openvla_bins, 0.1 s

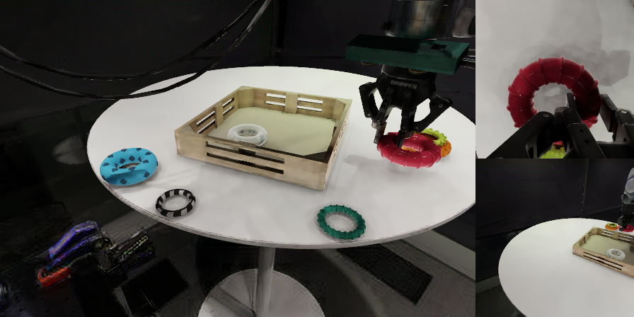R 265 -34 505, 1 86 52, -68 -38 63, 29. Camera 288, -2 -85 -52

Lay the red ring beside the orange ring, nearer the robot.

129 132 131 128 128 128 0
